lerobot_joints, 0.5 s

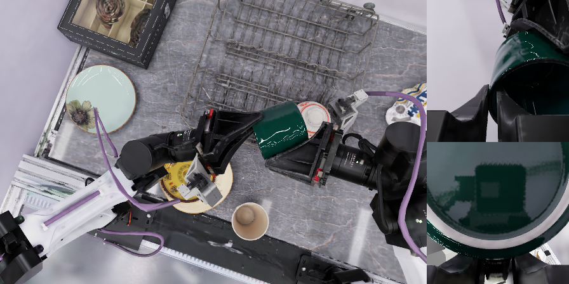R joints 28 78 75 -31 -54 66, 212 -9 330, 3 95 -32, -9 -32 -94, 16. L joints -34 64 31 59 31 42, 264 47 350, 36 -86 37, -41 -50 -76, 6. Camera 149 86 878, 11 4 -99, 32 -95 0
{"right_j1.pos": 28.2, "right_j2.pos": 78.0, "right_j3.pos": 74.9, "right_j4.pos": -31.0, "right_j5.pos": -54.0, "right_j6.pos": 65.7, "right_grip.pos": 18, "left_j1.pos": -34.1, "left_j2.pos": 63.9, "left_j3.pos": 30.8, "left_j4.pos": 58.6, "left_j5.pos": 30.5, "left_j6.pos": 42.1, "left_grip.pos": 7}

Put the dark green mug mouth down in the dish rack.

{"right_j1.pos": 28.2, "right_j2.pos": 78.3, "right_j3.pos": 75.2, "right_j4.pos": -31.8, "right_j5.pos": -53.9, "right_j6.pos": 65.5, "right_grip.pos": 0, "left_j1.pos": -34.1, "left_j2.pos": 64.2, "left_j3.pos": 30.7, "left_j4.pos": 59.0, "left_j5.pos": 30.7, "left_j6.pos": 42.2, "left_grip.pos": 52}
